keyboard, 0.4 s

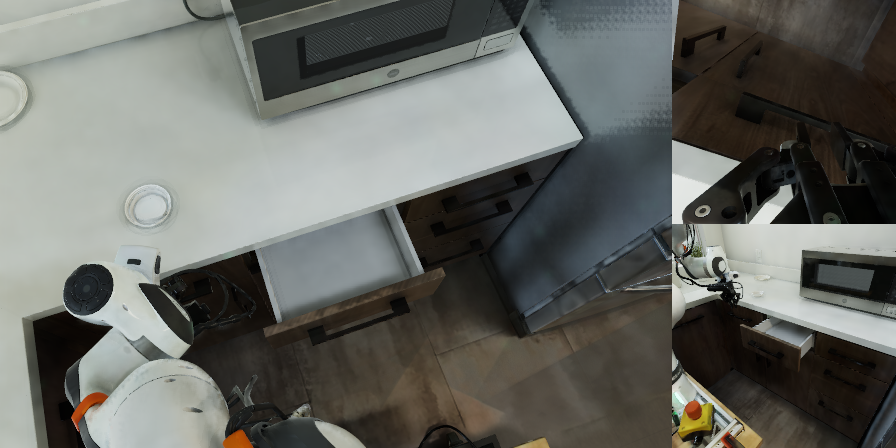R -328 995 237, -2 99 16, -77 9 -63, 24. Camera 982, 0 92 38, 100 0 0

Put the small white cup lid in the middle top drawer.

> a11 r49 w20 i1 q10 l4
